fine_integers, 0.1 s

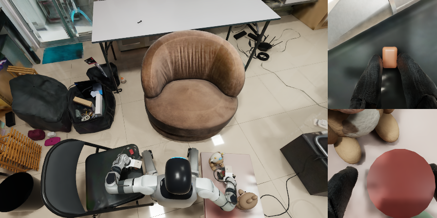R 169 -369 336, 62 0 -78, 1 -100 0, 74. L 149 270 444, -4 -31 -95, -99 15 -1, 15. Camera -171 46 1637, 56 3 -82, 5 -100 -1
16915,-36904,33569,29645,163,10357,7390,14941,26955,44438,18877,-21879,3089,1453

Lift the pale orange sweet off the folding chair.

16907,-36723,33515,29688,147,10345,7440,14937,26958,44437,18864,-21887,3099,0
